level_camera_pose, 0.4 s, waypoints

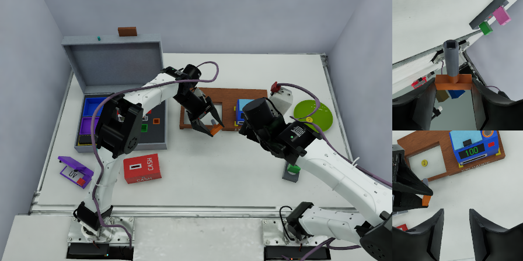R 167 741 429, 2 65 76, 92 29 -27, 34. L 66 842 481, 68 68 -29, 72 -53 45, 46. Camera 976, 0 87 49, 100 0 0
R542685357502565576592529473034 L517710370568568471572447545046

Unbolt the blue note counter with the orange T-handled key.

R527683367498556583587543474034 L515696375578557473558451565033
